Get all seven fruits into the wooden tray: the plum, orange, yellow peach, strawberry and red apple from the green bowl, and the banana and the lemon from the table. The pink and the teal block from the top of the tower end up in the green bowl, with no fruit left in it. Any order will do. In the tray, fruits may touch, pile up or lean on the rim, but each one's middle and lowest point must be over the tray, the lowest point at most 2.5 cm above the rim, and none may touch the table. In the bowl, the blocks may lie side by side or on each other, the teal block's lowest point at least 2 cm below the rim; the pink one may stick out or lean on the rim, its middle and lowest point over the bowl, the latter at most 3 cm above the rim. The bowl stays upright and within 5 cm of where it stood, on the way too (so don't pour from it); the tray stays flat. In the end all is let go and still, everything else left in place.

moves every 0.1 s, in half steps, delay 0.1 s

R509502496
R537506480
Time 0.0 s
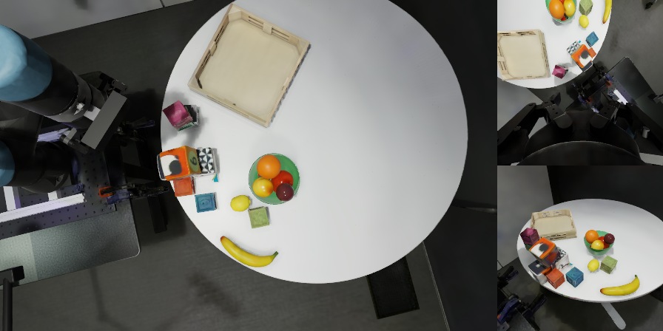C585 R429654281498600499451498413085

R577516457500496500500
R628532425
R674554389500492500500
R713580351502490499500
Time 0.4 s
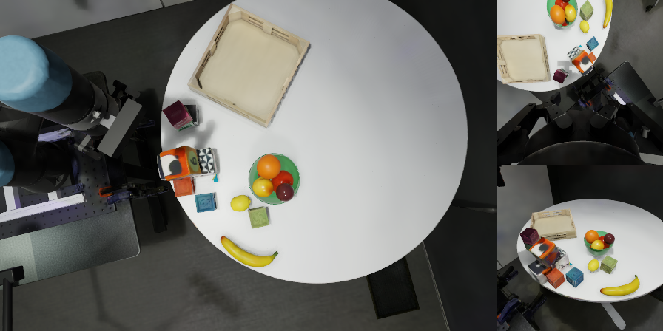C585 R437655277499600499452498413085

R673572373502492499500
R687598344502492499500
R694628316502490499500
R654610345500492500500
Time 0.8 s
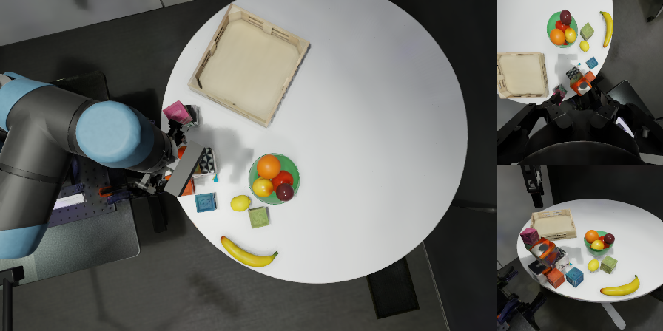C585 R460664261499600499455499411085

R664644314500492500500
R615612359500494500500
R622646328500492500500
R619680301502492499500
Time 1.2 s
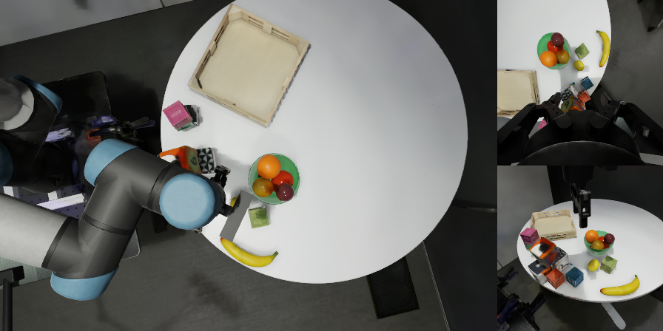C585 R480679241499600499458499409085

R594652335502494499500
R587678318502492499500
R572688318500492500500
R552652356501494502500
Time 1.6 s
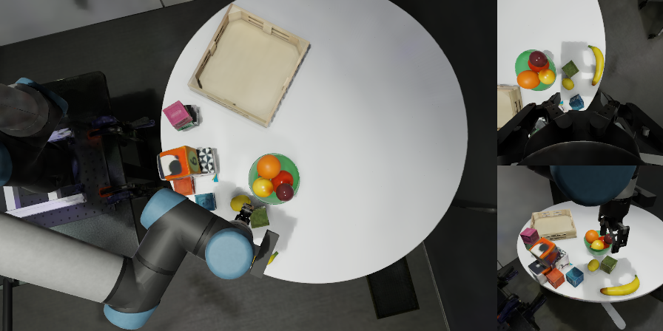C585 R492698220500600500461500408085

R543656360501494502500
R528642377
R518618401
R511586430
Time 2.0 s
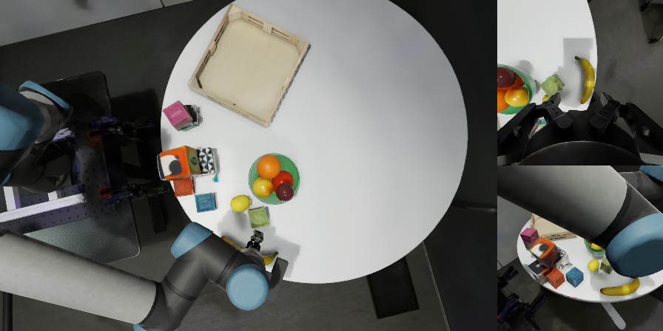C585 R498716202500600500463500407085

R505554458
R501530477
R499516488
R498510494
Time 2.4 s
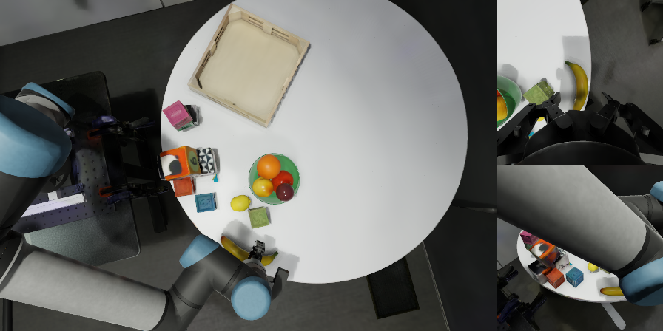C585 R500724196500600500464500407085

R498506497
hold
hold
hold
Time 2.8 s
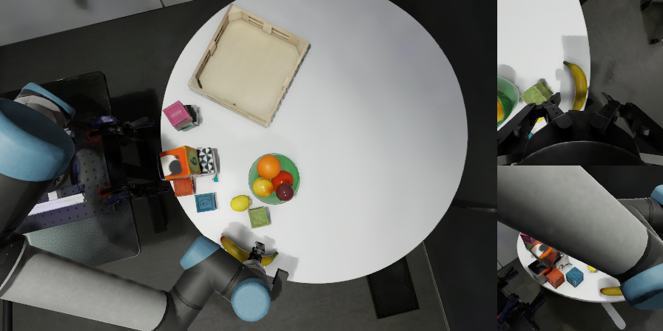C585 R499725195499600500464500407085

hold
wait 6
R498510501499498498477
R498522501499498498477
R498534501499498498477
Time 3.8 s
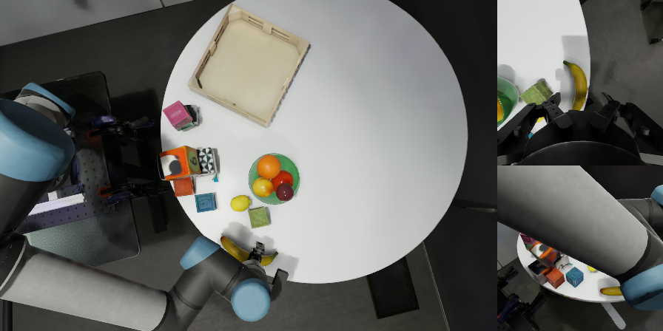C585 R499725195499600500464500407085

R496544501
R496550501500500500487
R496542501
R496544501
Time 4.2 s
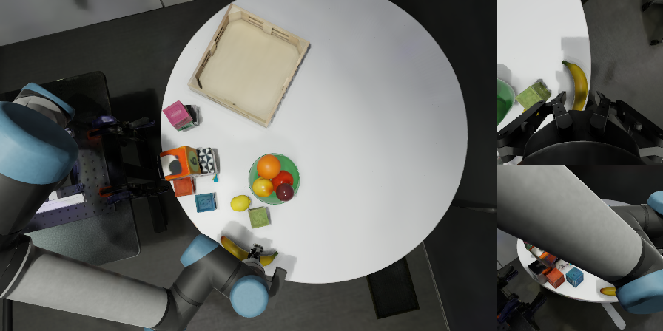C585 R499729195500600499464500407062

R497546499
R497550499
R497552499
R497552499
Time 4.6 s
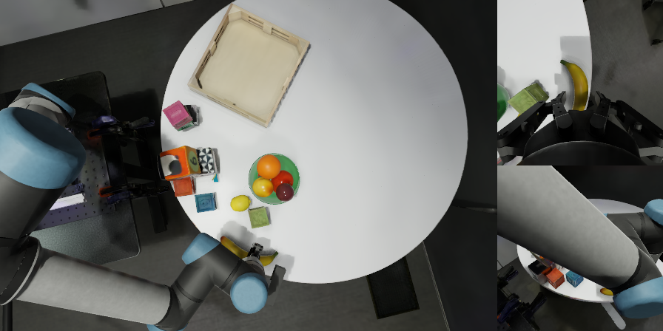C585 R499733195500600499464500407062

R497544499
R497540499
R497536499
R497532499
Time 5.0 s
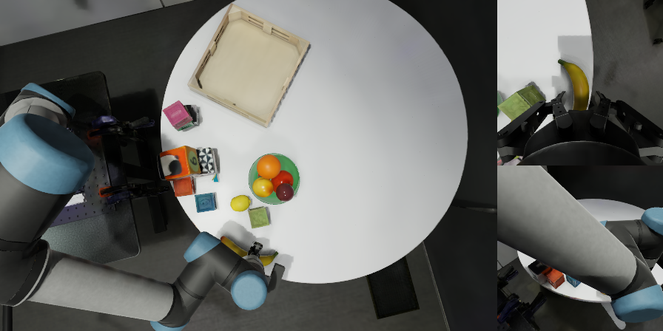C585 R499738195500600499464500407062

R496530501
R496526501501500502460
R496522501501500502460
R497516499501500502460
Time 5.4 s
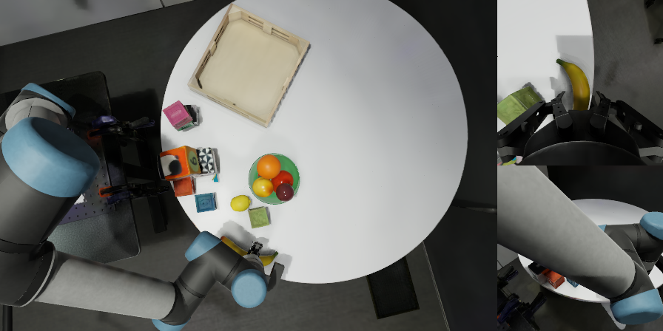C585 R499741195500600500464500407062

R497514499
R497510499500500500460
R499508498500500500463
R497490499500500500467
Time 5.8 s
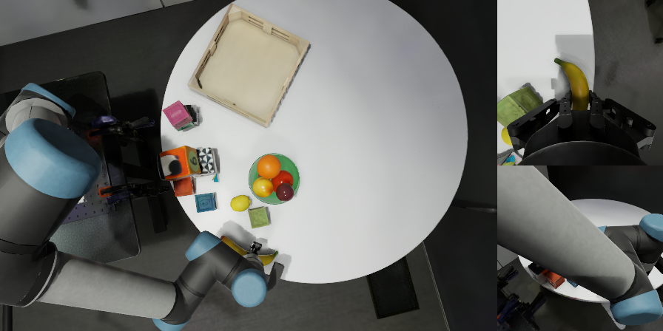C585 R499741195500600500464500407033

R497478499500500500468
R496466501501500502468
R497456499
R497448499
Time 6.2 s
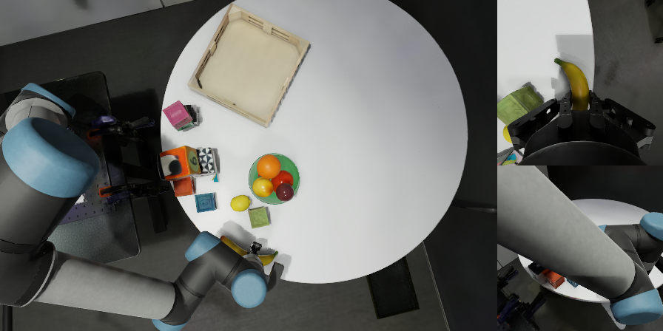C585 R499740196500600500464500407032

R501456497
R501466497
R502476496
R502484496
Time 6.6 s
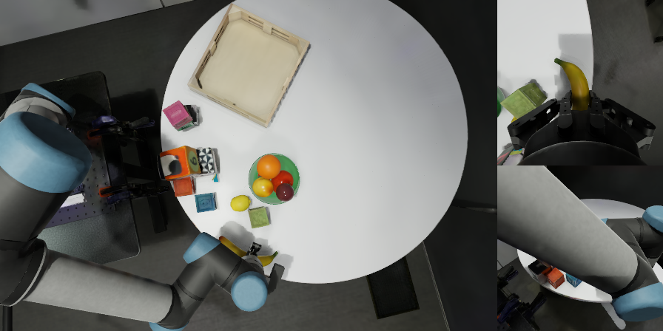C585 R498736196499600501464500407032

R504486495
R504488495
R504490495
R502492496
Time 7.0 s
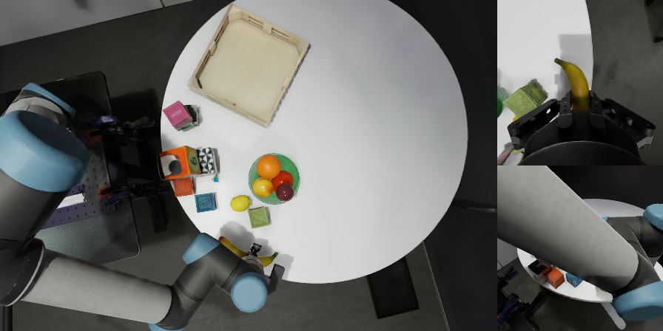C585 R498735196499600500464500407032

R502496499
hold
hold
hold
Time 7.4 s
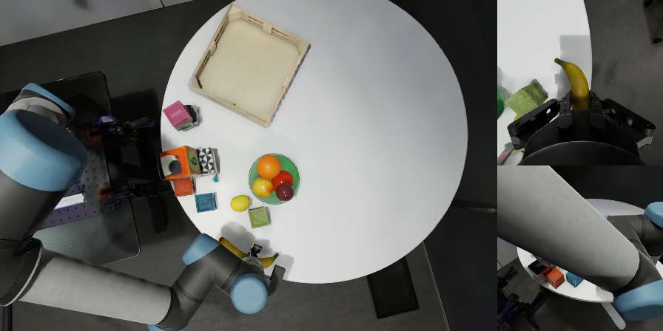C585 R499734195499600500464500407032

hold
R515484526500496500490
R548438593500488500490
R585374686500476500490
R578382676500478500490
R590332753500470500490
R564368701500476500490
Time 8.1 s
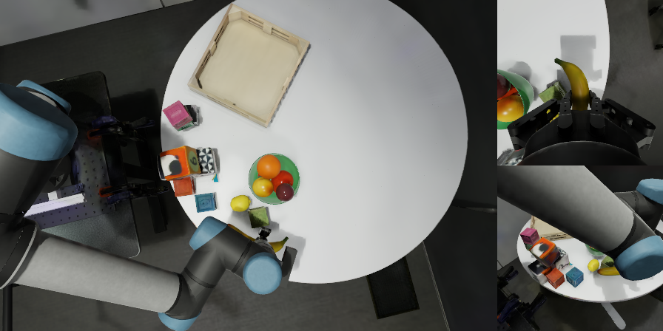C585 R506724210499600500471500404032

R557334756500470500490
R538372699500478500490
R526358724500474500490
R514374698500478500490
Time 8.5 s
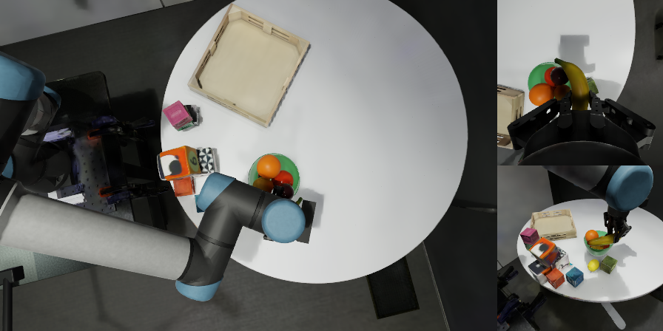C585 R514706237499600500481500402032

R506406651500484500490
R501438601500488500490
R499466559500494500490
R499482530
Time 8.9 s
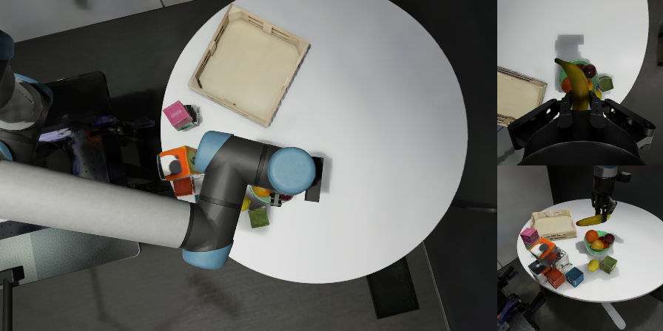C585 R515694256499600500488500401032

R498492516
R500496510
R499498506
hold
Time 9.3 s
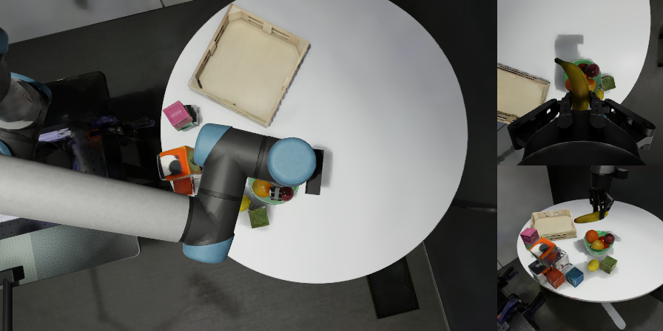C585 R515692258499600500489500401032

hold
hold
R505522535500496500490
R508576633500484500490
R498644757500470500490
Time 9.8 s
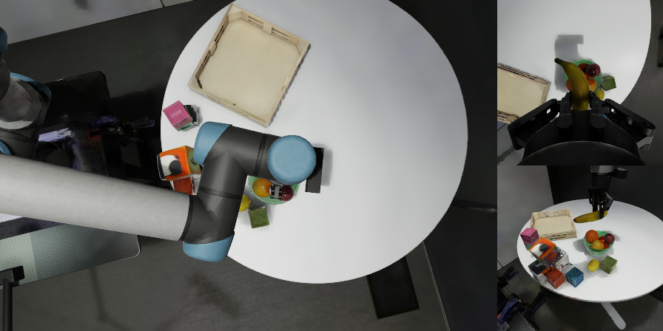C585 R515692260500600500490500401032

R494638741500472500490
R490614693500478500490
R462642743501472502490
R463612684501478502490
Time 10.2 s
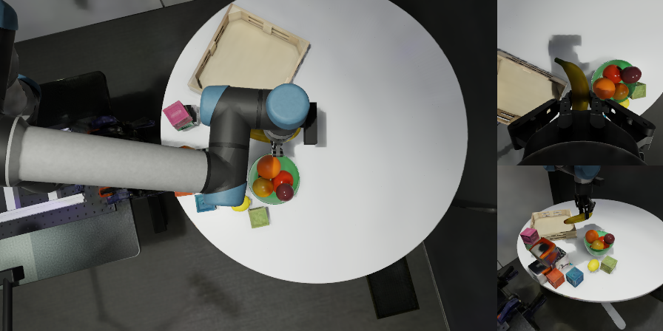C585 R515706286501600500501500400032

R435642740501472502490
R443614683499478503490
R440606671499480503490
R453578616499486503490
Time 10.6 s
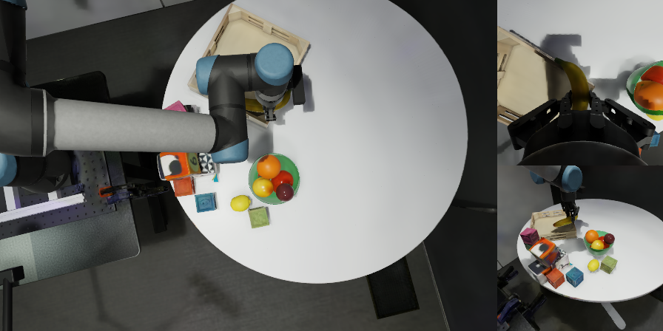C585 R510719311501600500511500401032

R466554574499492503490
R478536539
R485524517
R490518507
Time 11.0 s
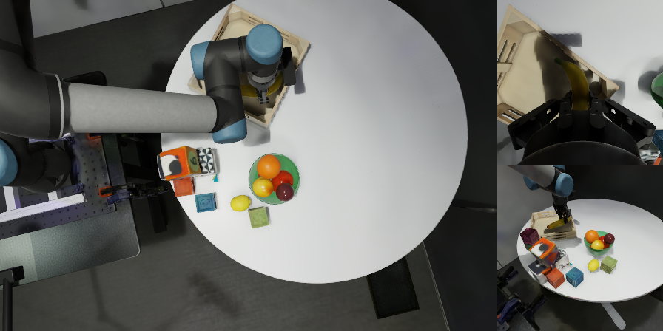C585 R506726323500600500515500401032

R492516503
R494512499
R496510498
R499504498
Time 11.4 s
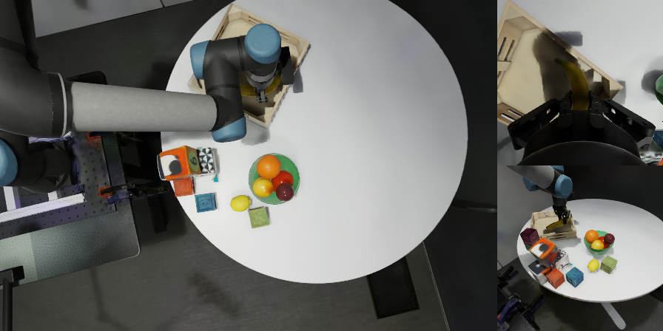C585 R505727324500600500515500401032

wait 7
R502496499
R502496499
R502510499
R500522500
R500534500
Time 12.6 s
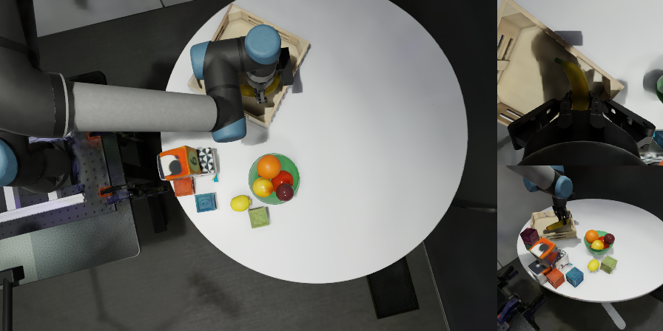C585 R505728323499600500515500401032

R497544499
R494550499
R493548500
R493546500
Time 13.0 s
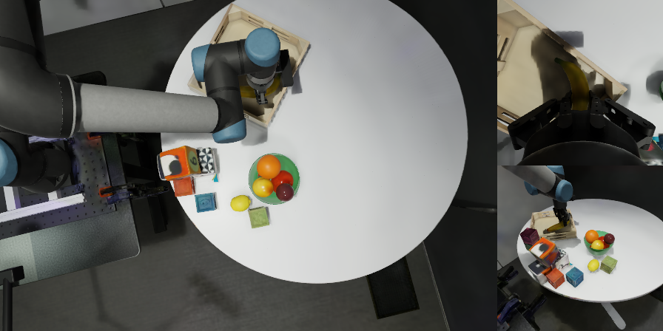C585 R506732324500600500515500401032

R493542500
R494538499
R494532499
R494526499500500500518
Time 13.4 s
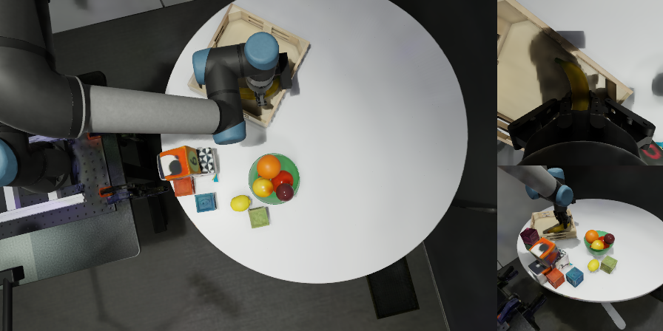C585 R505736324500600500515500401032

R494522499500500500518
R494518499500500500518
R494514499500500500518
R494500499501500502517
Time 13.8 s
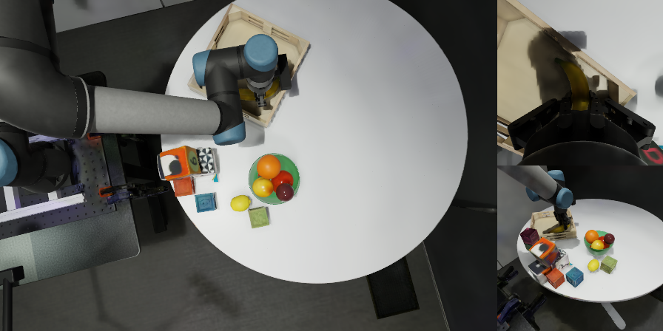C585 R505738324501600500515500401039

R494486499
R494474499
R496462501
R498462501
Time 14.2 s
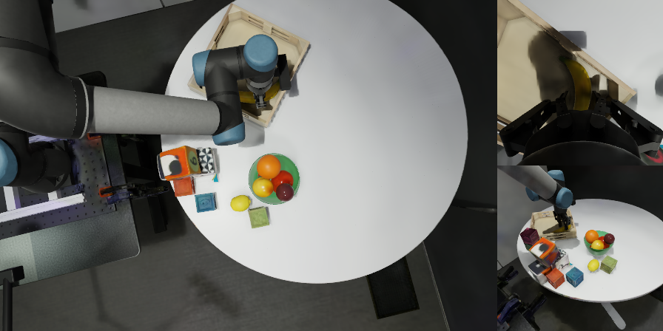C585 R505737323500600500515500401049

R500458500
R501454502
R501450502
R503446501
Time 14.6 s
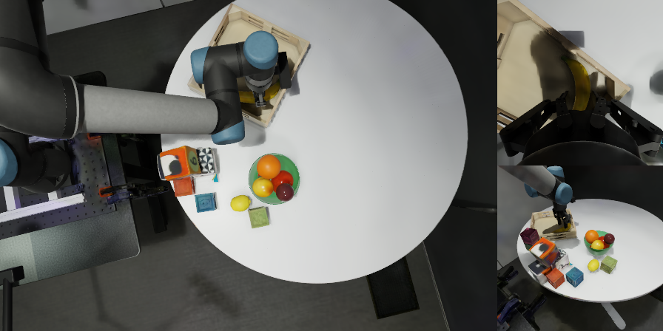C585 R504733323499600500515500401049

R503454501
R503454501499500498523
R503452501499500498523
R504448502499500498523
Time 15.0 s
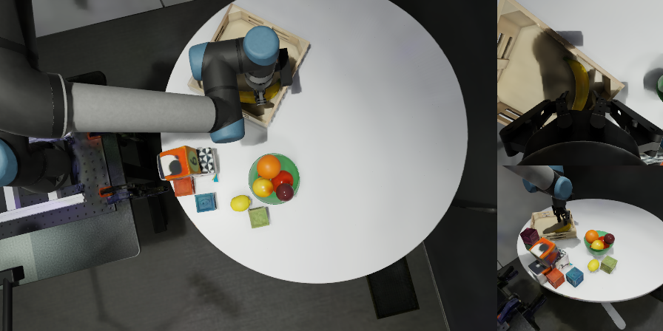C585 R504728323499600500515500401049

R502446503500500500523
R502454503500500500513
R502452503
R502452503
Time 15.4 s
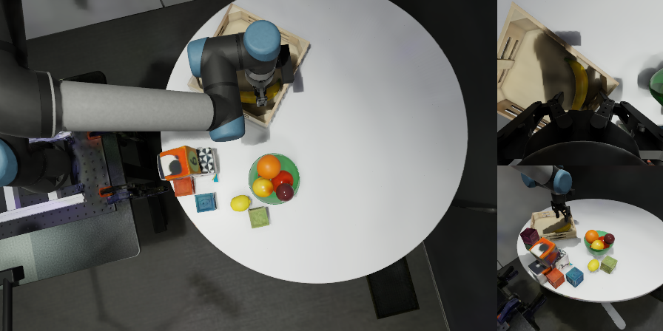C585 R504723323499600500515500401072

R501448504
R501446504
R501454504
R501464504
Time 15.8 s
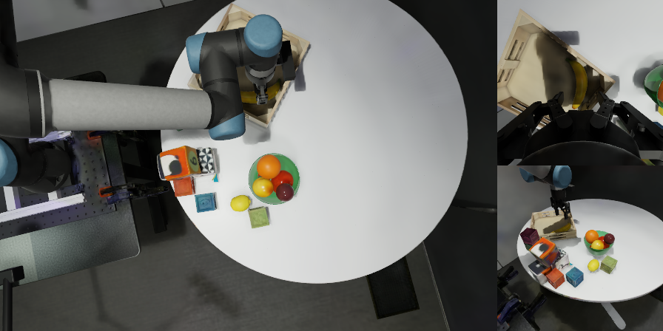C585 R505718323499600500515500401072

R501476504
R502484503
R502488503
R501492504
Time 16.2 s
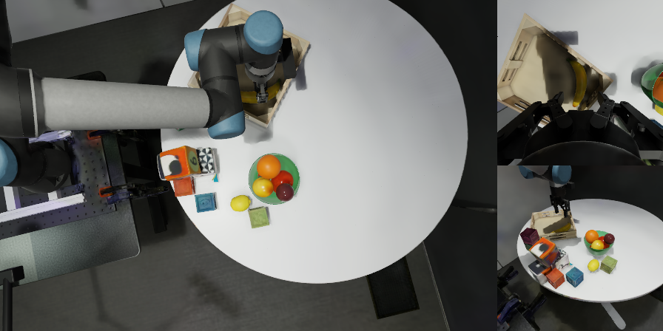C585 R505715323499600500515500401072

R501494504
hold
hold
hold
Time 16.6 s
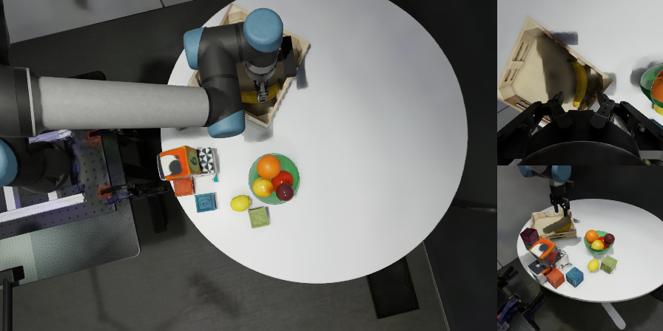C585 R505714323499600500515500401072

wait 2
R503500476
R507496418502502496500
R509488335503506493500
R502482243505508489500
R498484272504508492500
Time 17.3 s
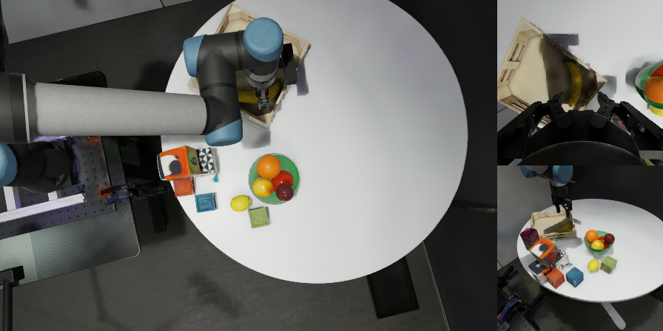C585 R506713315501600500515500401072

R479482219505510489500
R476488287503508491500
R453486245502510489500
R457490305502508492500
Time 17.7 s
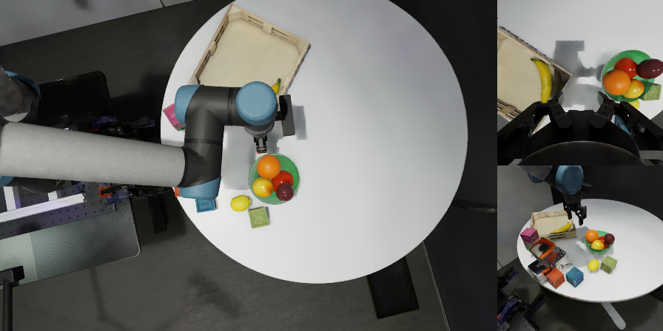C585 R505710286505600502511502401072

R432488268499508488500
R413488257499510488500
R425492304498508489500
R418494314496508491500
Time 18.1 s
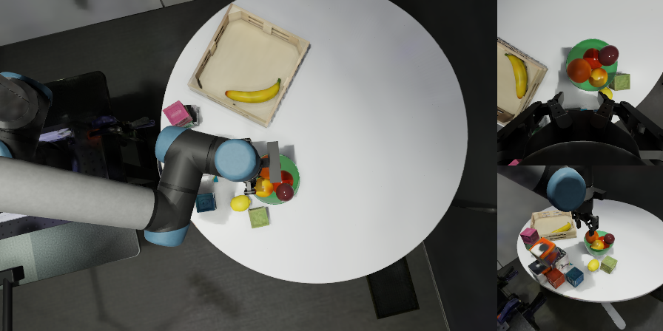C585 R498709259510599502508502400072

R431496359497506492500
R447498401498504497500
R463500438
R478502467
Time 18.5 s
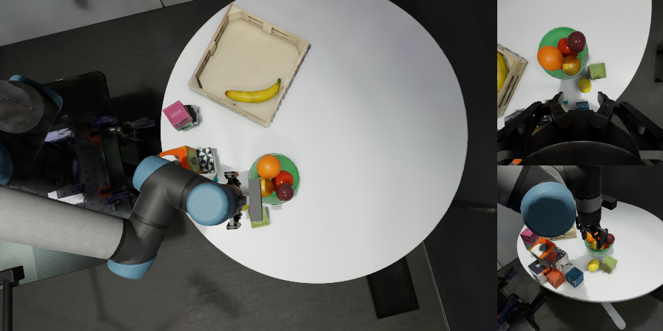C585 R490708241513599501505500400072

R486502483
R492504491
R494504494
R495504496
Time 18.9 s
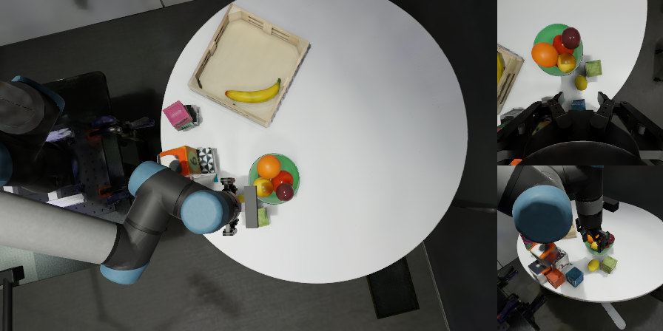C585 R489708238513599501505500400072

R498502497
hold
hold
hold
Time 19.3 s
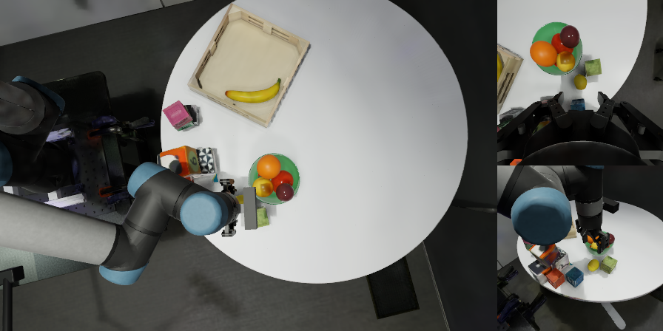C585 R488708237513599501505500400072

hold
R501512502
R503524501
R503536501
R503546501
R503550501
R503542501
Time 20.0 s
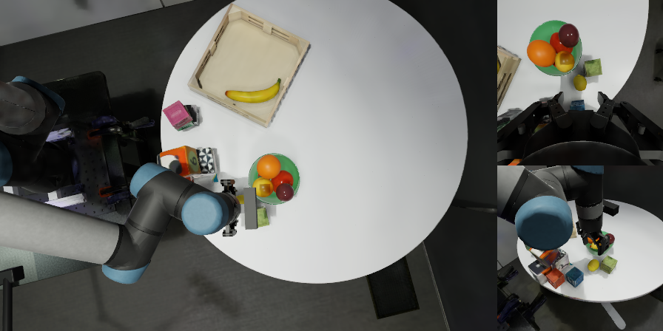C585 R489711237514599500505500400072

R504542502
R504544502
R505548504
R505552504
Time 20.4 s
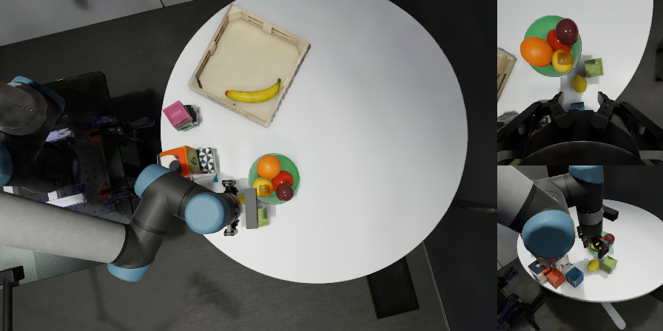C585 R489716237514599500505500400072

R505554504
R505554504
R505554504
R506552506
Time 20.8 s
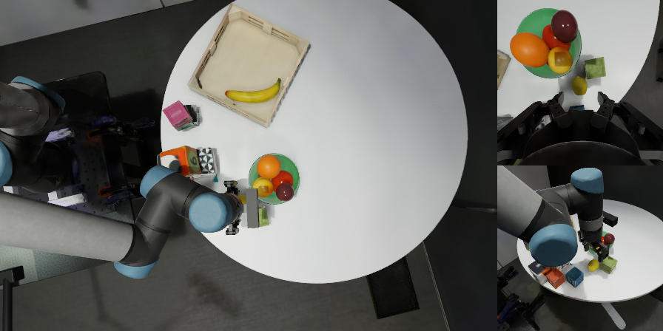C585 R490721237514599500505500400072

R506552506
R506552506
R506554506
R506554506
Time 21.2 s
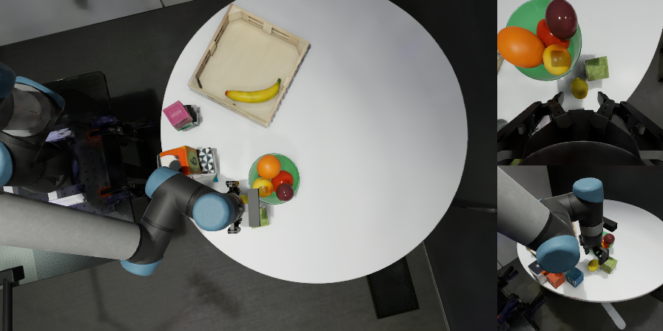C585 R491727237514599500505500400072

R506556506
R505556504
R505556504
R505552504
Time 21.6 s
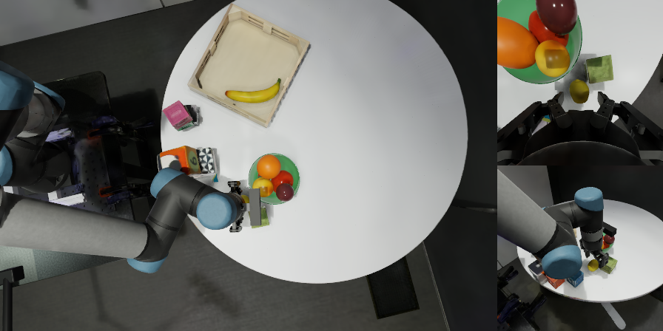C585 R492733237514599500505500400072

R503548505
R503542505
R503534505
R503530505
